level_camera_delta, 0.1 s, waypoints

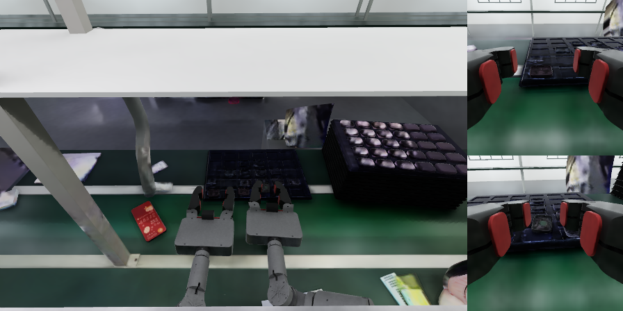R 142 737 609, 7 23 97, 100 0 -8, 62. L -84 732 576, 4 24 97, 100 4 -5, 106. Base. Camera 1529, 0 68 74, 100 1 0

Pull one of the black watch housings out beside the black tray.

R501502501500499500517 L500500500499500500499 B500500501
